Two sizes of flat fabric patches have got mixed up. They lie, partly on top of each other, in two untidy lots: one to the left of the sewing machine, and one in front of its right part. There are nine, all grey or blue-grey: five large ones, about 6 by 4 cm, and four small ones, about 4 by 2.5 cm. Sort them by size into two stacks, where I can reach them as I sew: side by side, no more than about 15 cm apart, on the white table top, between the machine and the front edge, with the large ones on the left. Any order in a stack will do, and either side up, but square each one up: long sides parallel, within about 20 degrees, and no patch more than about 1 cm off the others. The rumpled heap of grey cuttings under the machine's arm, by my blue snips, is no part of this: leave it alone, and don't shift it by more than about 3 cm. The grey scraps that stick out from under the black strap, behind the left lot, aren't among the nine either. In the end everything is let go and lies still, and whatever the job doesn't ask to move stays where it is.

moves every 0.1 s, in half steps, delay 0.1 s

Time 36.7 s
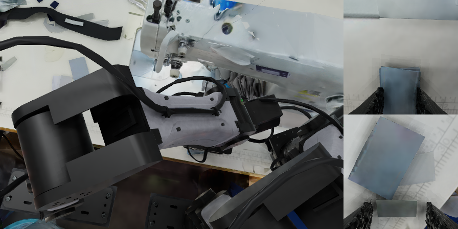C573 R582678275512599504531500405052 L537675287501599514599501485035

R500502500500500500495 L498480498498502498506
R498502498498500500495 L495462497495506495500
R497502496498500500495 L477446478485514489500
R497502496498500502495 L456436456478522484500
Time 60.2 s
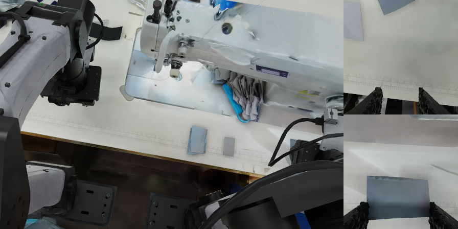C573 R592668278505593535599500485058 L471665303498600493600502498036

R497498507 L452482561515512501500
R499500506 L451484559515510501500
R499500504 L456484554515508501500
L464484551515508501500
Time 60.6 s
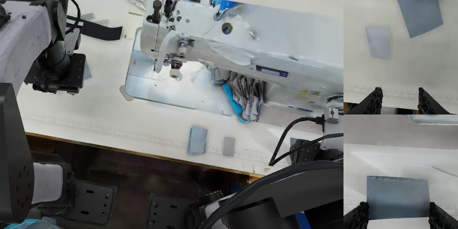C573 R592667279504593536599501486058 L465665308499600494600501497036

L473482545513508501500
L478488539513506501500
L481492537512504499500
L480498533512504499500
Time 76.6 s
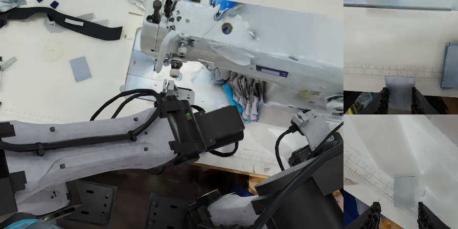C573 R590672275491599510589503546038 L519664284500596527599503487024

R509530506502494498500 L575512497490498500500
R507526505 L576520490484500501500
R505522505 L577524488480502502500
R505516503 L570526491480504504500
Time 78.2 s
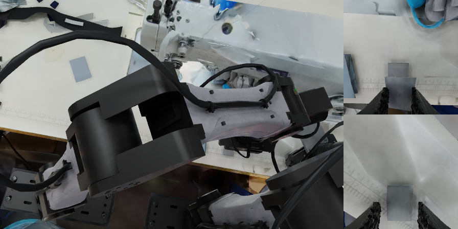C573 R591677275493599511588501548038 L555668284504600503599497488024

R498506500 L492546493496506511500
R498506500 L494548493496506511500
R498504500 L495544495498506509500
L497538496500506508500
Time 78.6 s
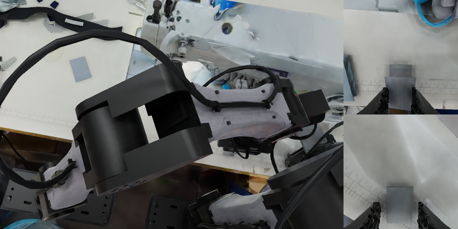C573 R591678275493599511588501548038 L555671283501600501599499488024

L497532496499506506500
L495532497499506506500
L495532497500506508500
L495532497500506508500
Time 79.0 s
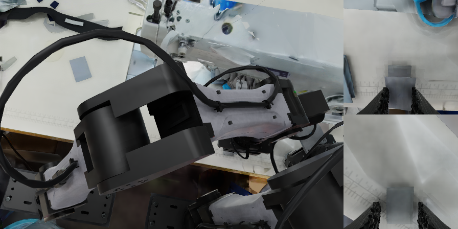C573 R591678275493599511588501548038 L555671283502600501599499488024

L495528497499506506500
L498514498
L500504498
L498502498
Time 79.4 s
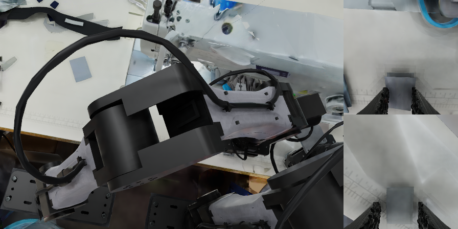C573 R591678275493599511588501548038 L555675283499600500599501486024

L495502497
L496502499
L494502499
L494502499
L494502499
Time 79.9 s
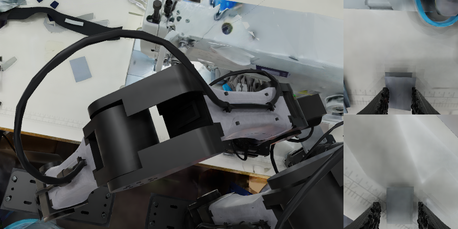C573 R591678275493599511588501548038 L555675283499600500599501485024

hold
hold
hold
R500500500500500500495 L500498500502498500525
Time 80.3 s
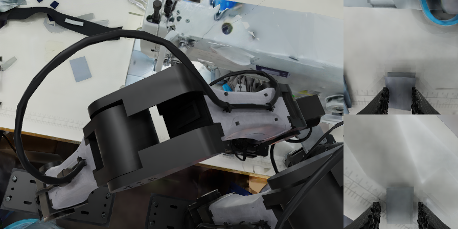C573 R591678275493599511588501548038 L555675282499600500599501485024

R500500500500500500495 L500496500502498500525
R498500500500500500495 L498478500502496500514
R498500498500500502495 L498458502502494500500
R498500498500502500495 L472442502504488497500
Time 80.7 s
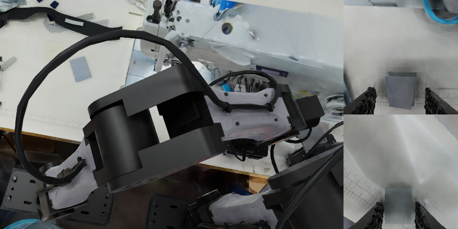C573 R591678275493599511588501548031 L554676282498600500599502485049

R498500498500500500495 L447428503507482496500
R498500500500500500495 L442424504507480494500
R498500498500500500495 L425436503507476496500
R498500498500500500495 L415456504504474501500
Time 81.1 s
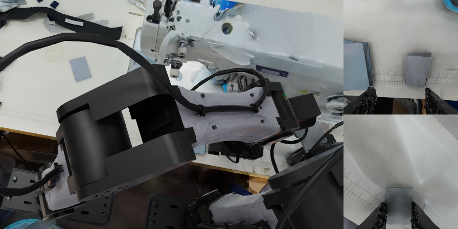C573 R591678276493599511588501548025 L549668281501600501599499489049

R498500498500500500495 L407470505503474504500
R498500498500500500495 L409468507503474504500
R498500498500500500495 L411466502503474504500
R498500498500500500508 L403466496501474506500
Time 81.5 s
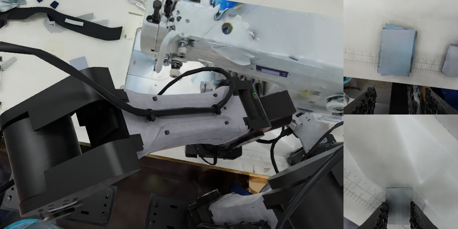C573 R591678276493599511588501548024 L536665279500600500600500498049

L424472498501478506500
L420476498499480506500
L414484498500482508500
L396486493500480510500
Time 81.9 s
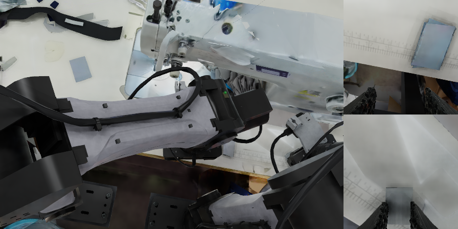C573 R591678276493599511588501548024 L525663278499600500600501505049

L417484495500484508500
L417486503501486506500
L413492512503486505500
L397494514504486507500
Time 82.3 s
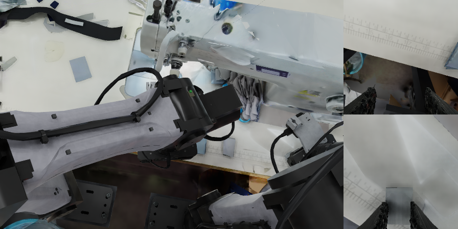C573 R591678276493599511588501548024 L514662278497600499599503512049

L422490510503492505500
L425490522505496505500
L421494533505498505500
L430494527505498505500
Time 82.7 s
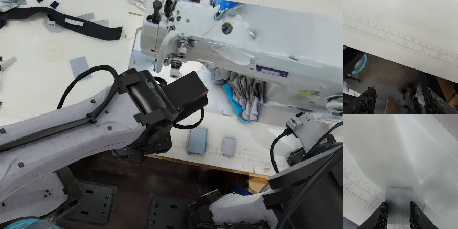C573 R591678276493599511588501548024 L502662280498600500598502519049

R498488498 L436490534505502505500
R498474498 L439490541507504503500
R498446498 L433490559507498503500
R498416500 L437490568511500502500
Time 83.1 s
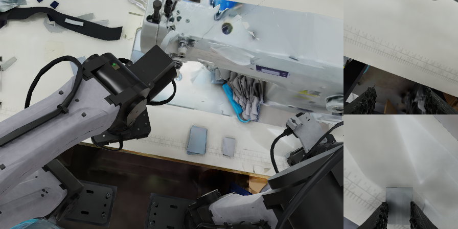C573 R591678275492599511588501548024 L493662287498600501597502524049

R502418502 L458490552509506502500
R502434502 L468490564511506502500
R493462497 L471492578511504504500
R491472496 L468490592515498501500
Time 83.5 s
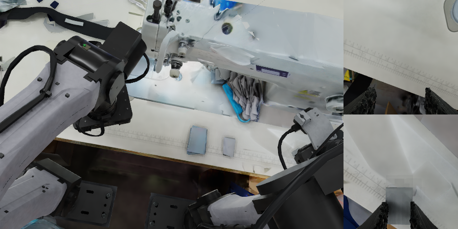C573 R591671276493599512588501548024 L485663293497600501597503525049

R498474498 L466486603516496501500
R502474500 L465484607515496501500
R504474501 L462486610513496501500
R507480503 L470486590513498501500
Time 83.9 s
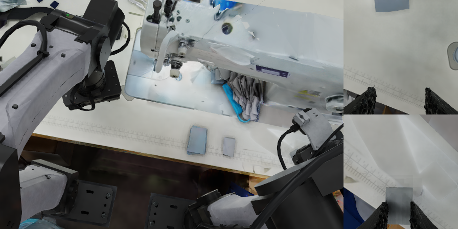C573 R590670275491599511588502548024 L480664305496600502595503530049

R502490502 L470488580510500500500
L470488572506500499500
L470488572504496497500
L475488565
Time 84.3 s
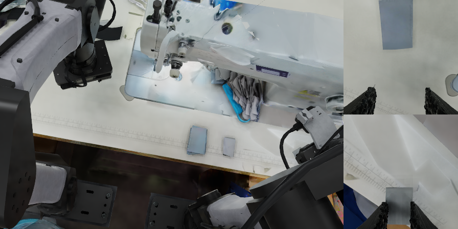C573 R591667276492599511588501548024 L475664315496600502595503532049

L481488555505498497500
L487488544
L489494537504498497500
L492498530
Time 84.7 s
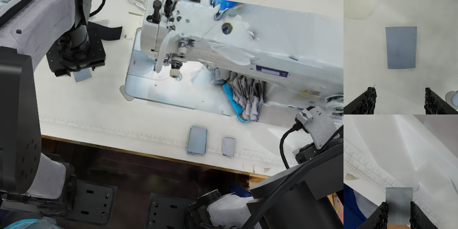C573 R591667276492599511588501548024 L472665320496600501594504533049

L492502530503496495500
L492502532503496493500
L493502534503496493500
L495500534505496495500
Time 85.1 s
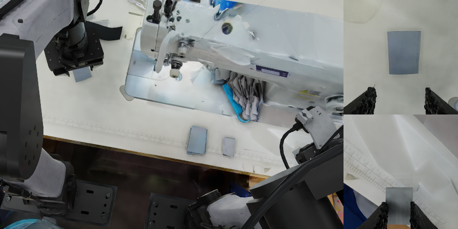C573 R591667276492599511588501548024 L471667321496600498594504534049

L496496529505496495500
L498492527507498496500
L498490527507498496500
L499488525507498496500
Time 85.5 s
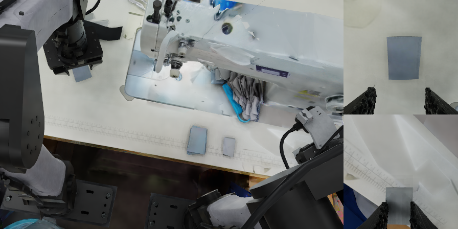C573 R591667276492599511588501548024 L471668322497600497594504534049

L497488525505498497500
L499488523505498497500
L498492519505498497500
L500496508
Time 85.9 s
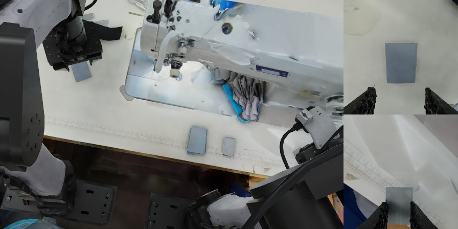C573 R591667276492599511588501548024 L471667324498600499594502535049

hold
hold
hold
R473502506500516500500 L497520505
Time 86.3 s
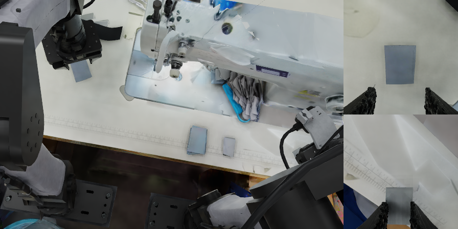C573 R591667276492599511588501548024 L471667325499600500594501535049

R443502510498530500500 L495542505
R442502508498530500500 L495542503
R435500510498538500500 L496544493
R430504509498548500500 L499540486
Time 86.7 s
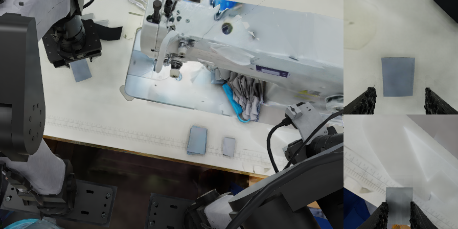C573 R584667277494599512591500542024 L470670327499600502594500535049

R436508505496542503500 L499534484
R434508506496548501500 L499528484
R432510508496554501500 L499522484
R437512503496546503500 L498518482
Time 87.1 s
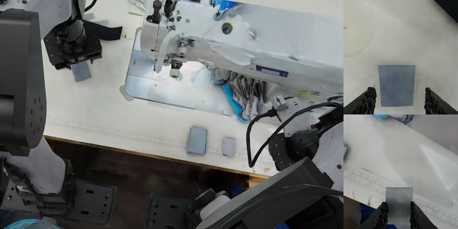C573 R574667280496599513597500526024 L470673328499600503594500535049

R438512505498552500500 L499520478494500501500
R442514504498554500500 L499520478492500502500
R446514503498546500500 L499518476492500502500
R455514501500544500500 L497518478492500502500
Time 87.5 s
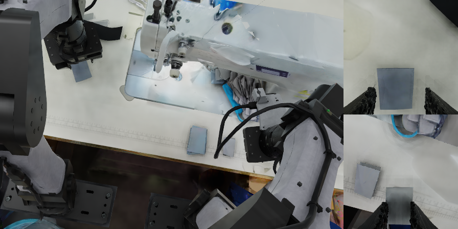C573 R563668281498599513600501509024 L470674328499600503594500535049

R465516501500542500500 L497516478494500501500
R465520499498538500500 L497516478494500501500
R471516500500536498500 L498514480
R485512499499528496500 L499508488
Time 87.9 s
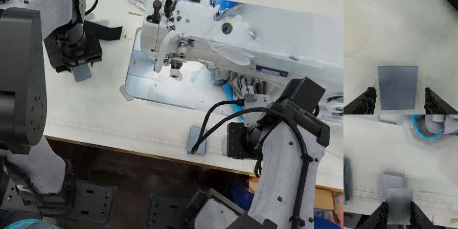C573 R556670282498599512600503495024 L470675326499600501594500535049

R496516499501522496500 L499506496
R502520498501518496500 L500506498
R500524498499514496500 L500506500
R498524498500512498500 L500506498
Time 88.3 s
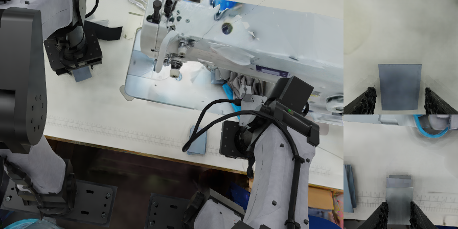C573 R554671282499599512599502487024 L470676325499600500594501535049

R498526500500512498500 L500506500
R498528498500512498500 L500504500
R499522496498508498500
R502516498499508496500
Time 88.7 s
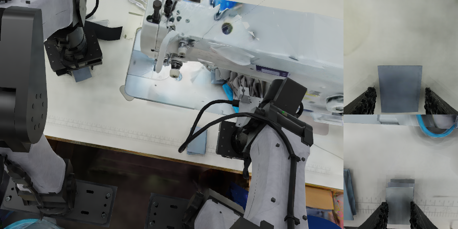C573 R553674282500599513599502484024 L470677325499600500594501535049

R502512498499506496500
R501512496497506496500
R501512494498506498500
R503510493498506498500
